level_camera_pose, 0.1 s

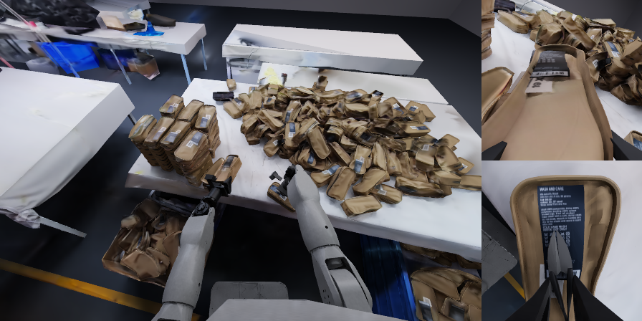R 237 856 412, -3 100 3, 66 0 75, 20. L -78 761 449, 39 16 91, 87 -38 -31, 61. Base. Camera 926, 0 80 60, 100 0 0
R559714353497600503566500575020 L480690362539516591587462469061 B500500500

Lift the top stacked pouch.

R559714353496600503566501575040 L481690362539516591587462469020
